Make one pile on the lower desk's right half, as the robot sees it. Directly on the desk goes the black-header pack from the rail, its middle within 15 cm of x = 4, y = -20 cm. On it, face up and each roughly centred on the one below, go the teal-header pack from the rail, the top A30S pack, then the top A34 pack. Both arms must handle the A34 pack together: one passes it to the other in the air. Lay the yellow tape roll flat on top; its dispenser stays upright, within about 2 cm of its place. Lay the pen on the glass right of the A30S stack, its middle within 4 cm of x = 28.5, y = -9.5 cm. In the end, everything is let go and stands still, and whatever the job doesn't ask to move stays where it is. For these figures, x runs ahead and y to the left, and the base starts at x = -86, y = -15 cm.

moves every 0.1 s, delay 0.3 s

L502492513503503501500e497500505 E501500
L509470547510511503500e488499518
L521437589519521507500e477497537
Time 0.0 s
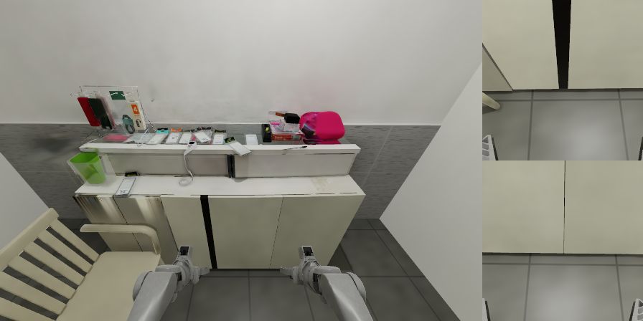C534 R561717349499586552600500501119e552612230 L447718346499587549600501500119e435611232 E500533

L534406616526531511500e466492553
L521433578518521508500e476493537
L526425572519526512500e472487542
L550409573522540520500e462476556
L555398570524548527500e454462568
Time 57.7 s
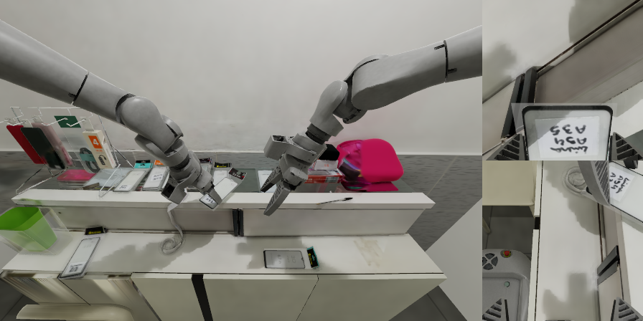C534 R521605347457590501502500600089e613498292 L478622370525590535422497563070e421480297 E500533

L535499482500531500500e517497507
L529503472499533502500e518498507
L519507466497532504500e518498506
L508509463496530506500e517499506
L499509466495526507500e515499505
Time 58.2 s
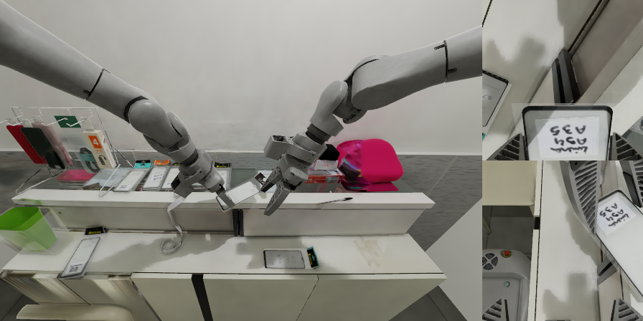C534 R521605347457590501502500600089e613498292 L495621363540589521462496592070e427479299 E500533

L494508472496520506500e512500504
L495505483497512504500e507500503
L497502493499505502500e503500502
hold
hold
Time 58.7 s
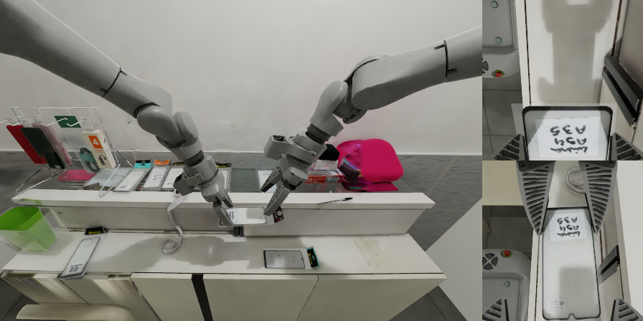C534 R521605347457590501502500600089e613498292 L495624347535593499501501600070e433478301 E500533

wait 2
R495513501e497505506
R483540503e488517520
R471563499e480528531
R472557492e481528527
R484531491e490516514
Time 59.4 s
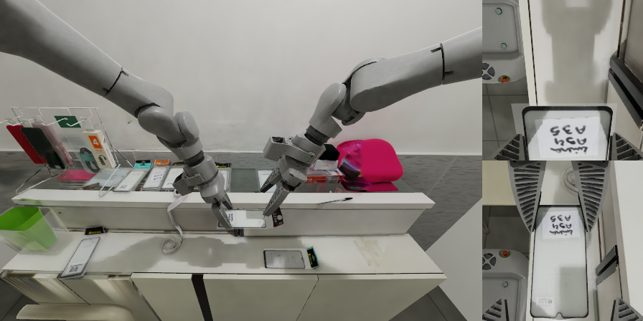C534 R519610349457590502502499600089e612500294 L495624347535594499502501600070e433478301 E500533

R494510495
R497502499
R497501500
R497500500
R497500500
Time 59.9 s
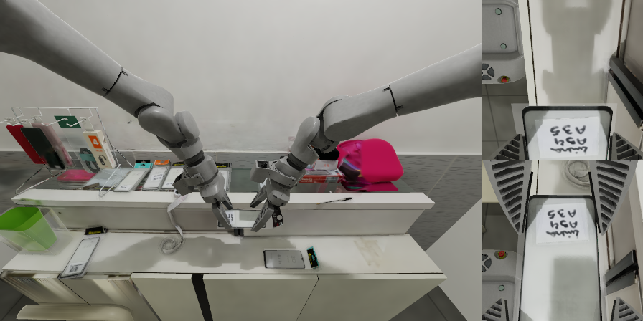C534 R512625347457590501502500600089e607507301 L494624347535594499502500600070e433478301 E500533

R498500499
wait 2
R499500500500500500495
R500501500500500500495
R500501499500500500495
R500501499500500500495
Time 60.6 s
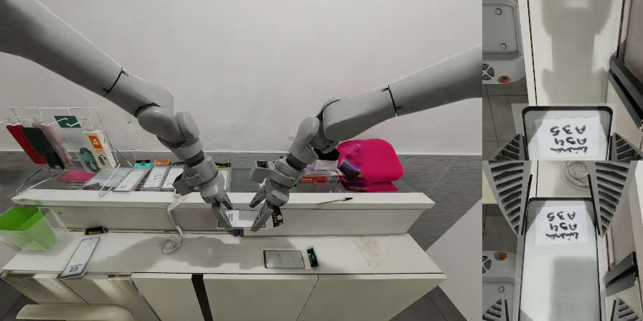C534 R511624347457590501502500600087e607507302 L494624347535594499502500600070e433478301 E500533

R501500500500500500495
R501500501500500500495
R501500501500500500495
R501500500500500500495
R501500500500500500495
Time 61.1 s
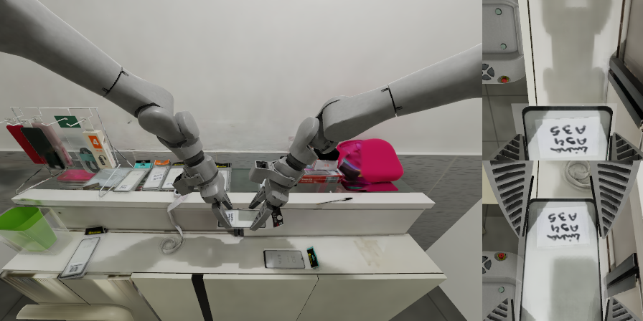C534 R511625347457590501502500600077e607507302 L494624347535594499502500600070e433478301 E500533

R501501500500500500495
R500501500500500500495
R500501500500500500495
R500501500500500500495
R500501500500500500508
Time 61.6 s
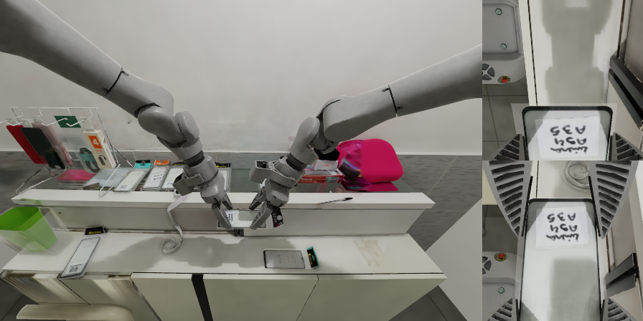C534 R511624347456590501502500600071e607507301 L494624347535594499502500600070e433478301 E500533

hold
hold
hold
L500501500500500500514
L500501500500500500512
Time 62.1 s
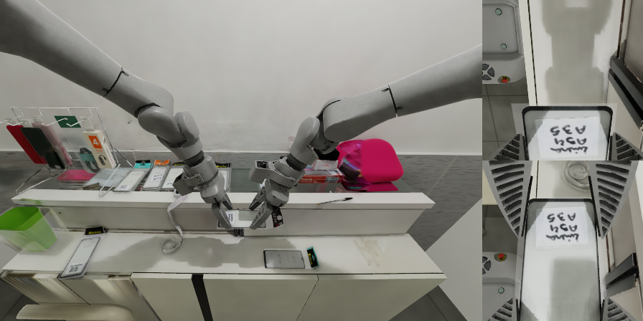C534 R511625347456590501502500600070e607507301 L494624347535594499502500600070e433478301 E500533

L500500500500500500508
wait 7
L501498501499497500500e500499500
L502491502498490500500e497495495
L504483501497482499500e494490490
L501479495495478500500e492487487
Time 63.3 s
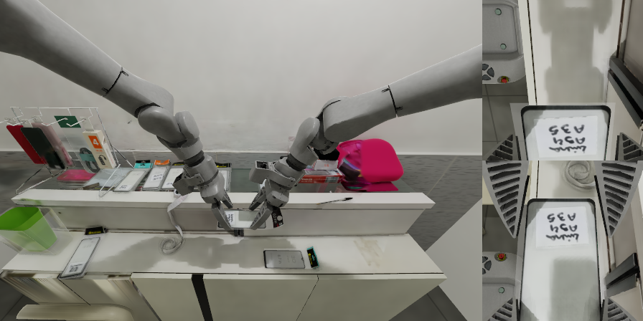C534 R511625347456590501502500600070e607507301 L494624347534594499501501600081e433477300 E500533

L499481489494481501500e493488487
L498487490495488501500e495492491
L499494495498495500500e497496496
L500498499
hold
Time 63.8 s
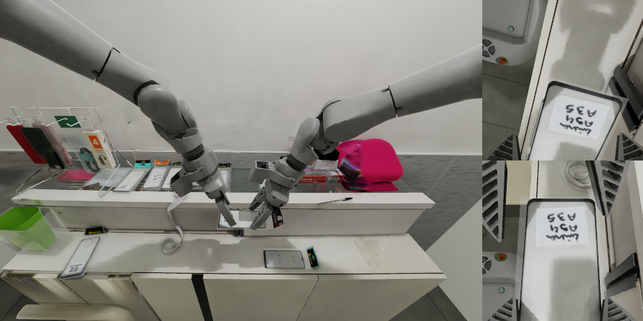C534 R511625347456590501502500600071e607507301 L495616344533594502472508596081e431474296 E500533

hold
hold
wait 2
L501500504500498500500e501500501
L500500516501495500500e503502504
L497501532503490501500e505505507
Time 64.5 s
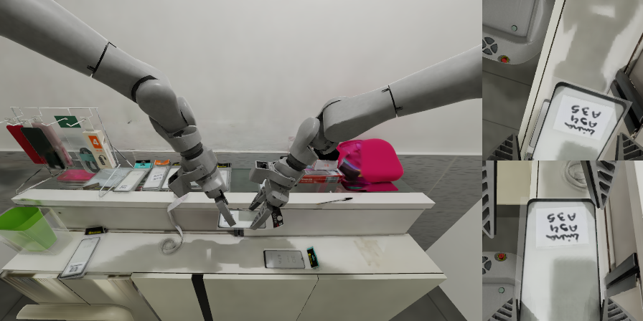C534 R511625347456590501502500600071e607507301 L495616344534594502471508595081e431473296 E500533

L494502545504485502500e507508510
L491502555505481502500e509511513
L487503561505478502500e511513515
L483503562504475503500e513516517
L480503560503473504500e514518518
